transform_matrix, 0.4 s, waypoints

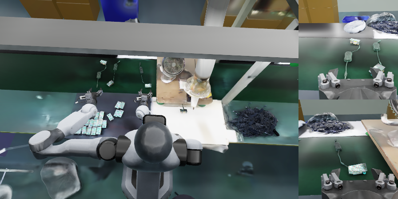R 577 53 83, 91 -6 -40, -6 -100 1, 73. L 538 470 130, 89 13 -44, 14 -99 -1, 76. Camera -146 21 1279, 46 0 -89, 4 -100 2
right matrix: 0.400 -0.063 0.915 0.577 -0.014 -0.998 -0.063 0.053 0.917 0.012 -0.400 0.083; gripper: 0.073
left matrix: 0.433 0.136 0.891 0.538 0.055 -0.991 0.125 0.470 0.900 -0.005 -0.436 0.130; gripper: 0.076

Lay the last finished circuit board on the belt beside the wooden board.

right matrix: 0.425 -0.053 0.904 0.498 -0.021 -0.999 -0.049 -0.020 0.905 0.002 -0.425 0.110; gripper: 0.074
left matrix: 0.434 0.137 0.890 0.538 0.055 -0.991 0.126 0.470 0.899 -0.006 -0.437 0.130
